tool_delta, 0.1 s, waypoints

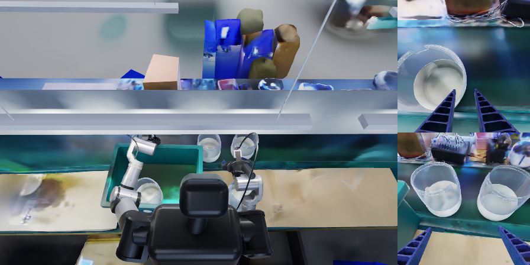R 218 1177 622, -13 57 81, 99 -1 17, 103. L -269 1217 772, -1 75 66, 100 -2 5, 32. Camera 1416, 1 82 57, 100 -2 0

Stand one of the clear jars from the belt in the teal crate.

L498499501500500500499
